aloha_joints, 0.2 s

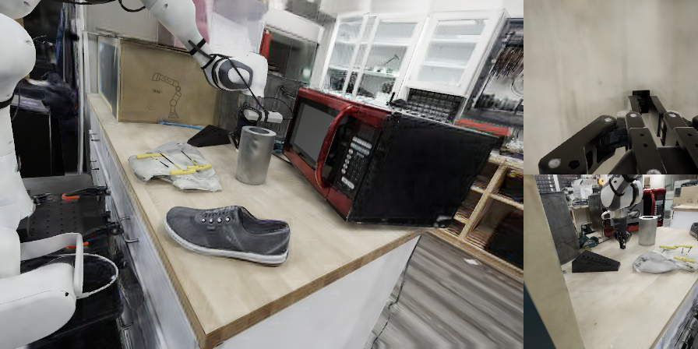R joints 42 42 -41 -100 27 128 -96, 650 58 15, -3 -9 -100, -100 7 2, 16. Camera 127 -662 311, 61 70 -37, 78 -59 19
[0.739, 0.725, -0.723, -1.745, 0.480, 2.226, -1.683, 0.18]

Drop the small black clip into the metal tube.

[0.790, 0.646, -0.793, -1.732, 0.434, 2.132, -1.663, 0.00]
